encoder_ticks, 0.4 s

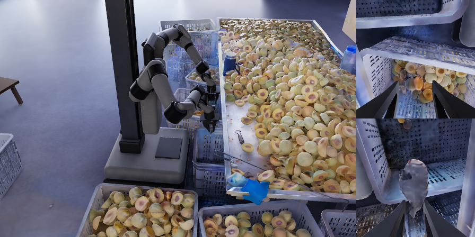R joints -54 50 -74 -139 4 82 -38, 378 -92 427, 17 0 -98, 98 -9 17, 22. L joints -76 69 -92 -127 9 45 -43, 375 206 425, 10 0 -100, -100 0 -10, 41. Torso joints 136. Base. Camera 347 -1501 1461, -9 82 -56, 99 11 0
1433,2621,1208,468,2096,2978,1611,22,1186,2837,1001,604,2153,2559,1558,41,136,0,0,2048

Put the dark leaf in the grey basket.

1512,2578,1175,548,2090,2945,1712,19,1186,2837,1001,604,2153,2559,1558,43,136,0,0,2048
